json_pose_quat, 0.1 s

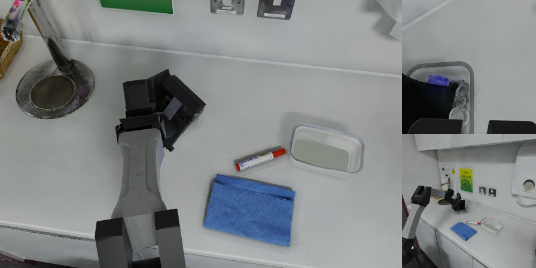R 535 152 59, 65 -29 -70, -53 -84 -15, 2. Camera 152 6 750, 49 11 -86, 21 -98 0
{"arm": {"position": [0.535, 0.152, 0.059], "rotation": [0.038, 0.877, -0.285, 0.386], "gripper": 0.002}}

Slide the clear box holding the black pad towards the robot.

{"arm": {"position": [0.522, 0.143, 0.057], "rotation": [0.031, 0.893, -0.243, 0.379], "gripper": 0.000}}
